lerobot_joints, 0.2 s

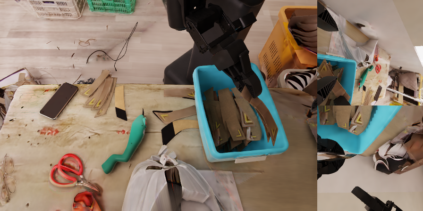R joints -18 -8 58 -101 68 -25 38, 238 279 259, 5 90 -42, 6 42 91, 8. L joints 37 11 58 -141 7 41 -70, 267 435 319, 75 -32 -57, -41 -91 -2, 94. Camera 609 315 723, -30 -34 -89, -75 67 0
{"right_j1.pos": -17.7, "right_j2.pos": -7.6, "right_j3.pos": 57.7, "right_j4.pos": -100.5, "right_j5.pos": 68.2, "right_j6.pos": -25.0, "right_j7.pos": 38.3, "right_grip.pos": 8, "left_j1.pos": 37.3, "left_j2.pos": 10.7, "left_j3.pos": 58.4, "left_j4.pos": -140.6, "left_j5.pos": 7.4, "left_j6.pos": 41.3, "left_j7.pos": -69.6, "left_grip.pos": 100}

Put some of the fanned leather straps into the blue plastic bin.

{"right_j1.pos": -19.7, "right_j2.pos": -6.3, "right_j3.pos": 62.4, "right_j4.pos": -94.2, "right_j5.pos": 70.3, "right_j6.pos": -23.3, "right_j7.pos": 35.7, "right_grip.pos": 0, "left_j1.pos": 37.3, "left_j2.pos": 10.7, "left_j3.pos": 58.4, "left_j4.pos": -140.6, "left_j5.pos": 7.4, "left_j6.pos": 41.3, "left_j7.pos": -69.6, "left_grip.pos": 100}
